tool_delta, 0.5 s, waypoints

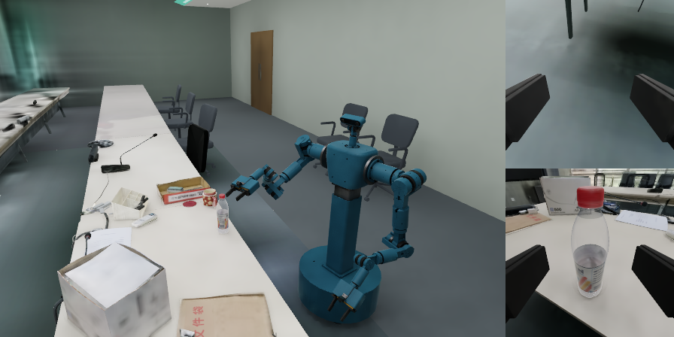R -112 784 1692, -63 30 -72, -75 0 66, 72. L 413 1236 1293, -61 66 -44, -60 -2 80, 72. Base. Camera 975, 0 34 94, 100 0 0

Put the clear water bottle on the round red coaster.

R475498572500500501500 L500500500500500500500 B500500500
